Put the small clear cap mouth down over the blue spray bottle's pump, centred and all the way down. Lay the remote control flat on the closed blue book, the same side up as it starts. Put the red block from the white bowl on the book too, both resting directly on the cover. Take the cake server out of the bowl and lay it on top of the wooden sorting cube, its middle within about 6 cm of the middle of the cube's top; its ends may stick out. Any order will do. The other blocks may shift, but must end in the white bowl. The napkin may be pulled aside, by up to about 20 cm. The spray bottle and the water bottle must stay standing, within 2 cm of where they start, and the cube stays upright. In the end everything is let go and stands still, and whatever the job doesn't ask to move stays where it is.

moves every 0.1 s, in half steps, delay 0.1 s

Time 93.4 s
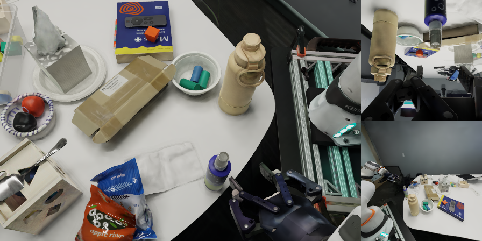C563 R528618285464553577410501457056e636522295

done
